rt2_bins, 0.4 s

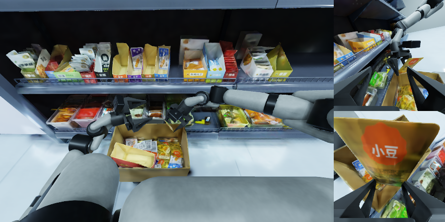R 426 52 -79, -27 56 -78, 63 72 30, 57. L 426 150 23, 37 -93 -2, -90 -36 -24, 81. Base. Camera 66 62 391, 70 1 -72, 1 -100 -1

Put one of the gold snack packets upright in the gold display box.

0 131 130 131 136 141 116 107 103 121 119 122 125 122 25 128 128 128
